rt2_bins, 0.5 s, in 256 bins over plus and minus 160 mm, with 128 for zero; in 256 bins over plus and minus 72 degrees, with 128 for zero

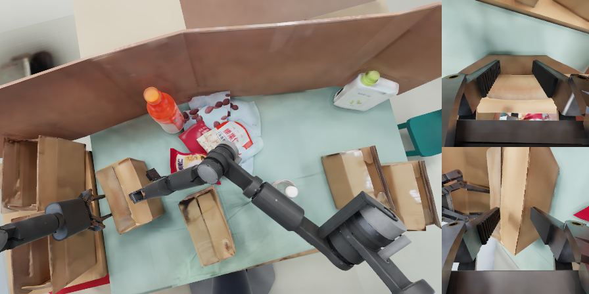R 537 165 150, 0 71 -70, 20 -69 -70, 52. L 525 287 134, 2 -12 -99, 99 13 0, 55. Camera 526 -94 868, 11 -4 -99, -27 -96 0

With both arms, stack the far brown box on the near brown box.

0 129 127 123 128 128 128 71 128 128 124 127 127 128 68
